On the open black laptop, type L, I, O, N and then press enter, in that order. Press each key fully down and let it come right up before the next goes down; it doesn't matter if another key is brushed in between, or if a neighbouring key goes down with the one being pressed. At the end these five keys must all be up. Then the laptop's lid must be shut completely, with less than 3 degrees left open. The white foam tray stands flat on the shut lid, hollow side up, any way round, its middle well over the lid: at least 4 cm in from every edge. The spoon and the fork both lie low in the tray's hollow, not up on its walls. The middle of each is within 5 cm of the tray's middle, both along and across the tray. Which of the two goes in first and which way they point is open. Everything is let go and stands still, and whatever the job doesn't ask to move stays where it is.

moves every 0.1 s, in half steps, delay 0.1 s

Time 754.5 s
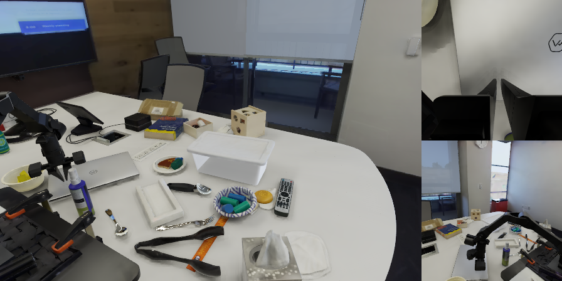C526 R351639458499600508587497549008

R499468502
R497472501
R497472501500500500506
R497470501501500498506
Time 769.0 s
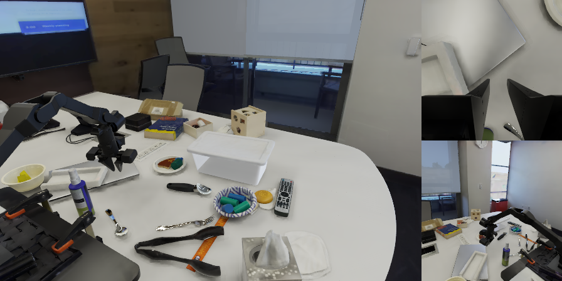C526 R418637458502599512592503461025

R735520369493598508500
R722520342492600510500
R695518329492594510500
R662516330493586508500
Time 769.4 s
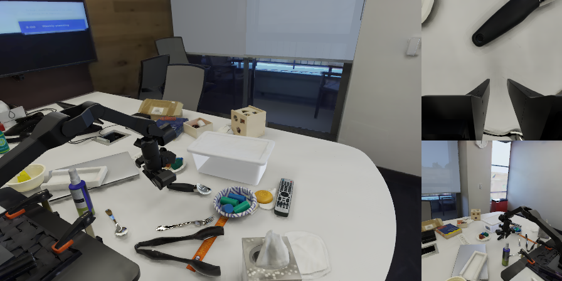C526 R456640431502600505553503415025

R623516345495574507500
R587512378496556505500
R548506425498534504500
R518502471499512502500
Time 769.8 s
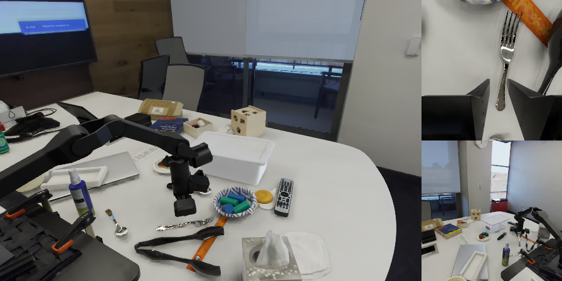C526 R475642406500600500514500401025

R502502496
hold
hold
hold
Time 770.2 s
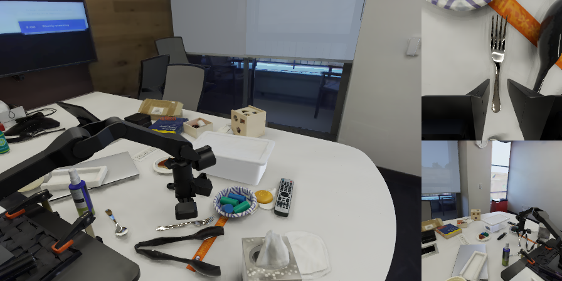C526 R475643406500600500514500401025

hold
R498512499
R498520499
R496526498
R498526499
R498524499
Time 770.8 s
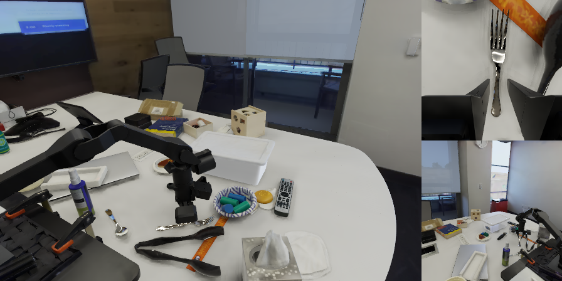C526 R474647406500600500514500401025

R498524499
R498520499
R500516500
R500514500
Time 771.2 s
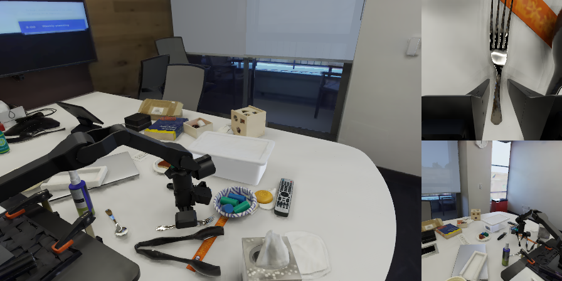C526 R474651406500600500514500401025

R500512500
R500506500500498500475
R500502500500498500475
R500502500500500500489
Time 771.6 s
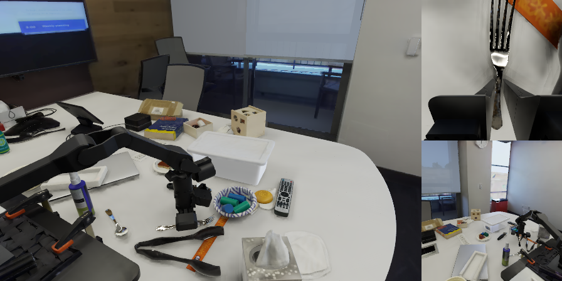C526 R474652406500600500515500401006

R500500500500500500494
R500500500500500500494
R500500500500500500494
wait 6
R500490500
R500482500
R500474500
R498470499
